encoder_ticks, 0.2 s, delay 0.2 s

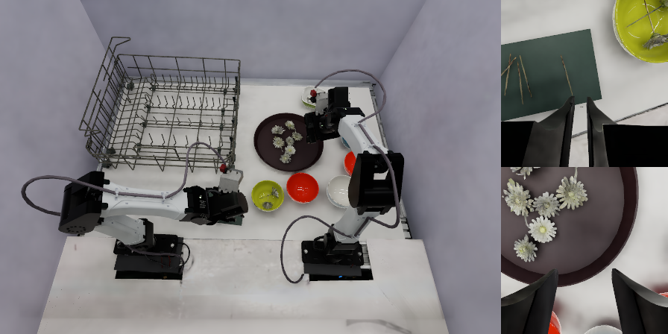R joints 3 98 74 -36 -10 -12, 389 -256 113, 46 20 -86, 33 -94 -4, 60. L joints -78 78 46 -32 -31 -58, 116 33 83, 57 -26 -78, -27 -95 12, 13. Camera -199 -21 976, 47 0 -88, 4 -100 2
2087,3167,2887,1638,1939,1908,60,1158,2941,2570,1682,1696,1392,13

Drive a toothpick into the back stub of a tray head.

2190,3238,2958,1534,2042,2065,60,1127,3006,2599,1619,1627,1290,13
